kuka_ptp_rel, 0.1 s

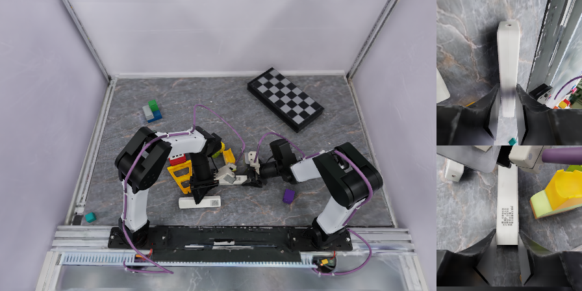R joints 27 99 28 21 -55 -43, 215 -58 19, -3 90 -44, 100 3 0, 29. L joints -40 115 69 -67 31 50, 136 104 32, -59 -18 -78, -79 -5 61, 20. Camera -161 7 953, 49 3 -87, 1 -100 -3

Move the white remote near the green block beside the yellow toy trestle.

R: GRIP(17.9)
L: PTP_REL {A1 0.07, A2 0.15, A3 0.07, A4 -0.06, A5 0.12, A6 0.18}
L: GRIP(42.8)
